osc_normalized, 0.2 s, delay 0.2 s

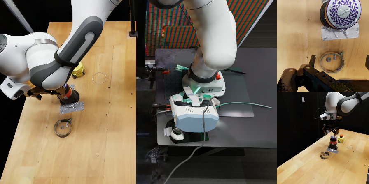R 664 192 177, 3 -2 -100, -99 -14 -3, 87. Camera 266 491 865, 3 -45 -89, -100 -6 0

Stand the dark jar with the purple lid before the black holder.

[0.012, -0.092, -0.008, 0.000, -0.007, -0.003, -1.00]
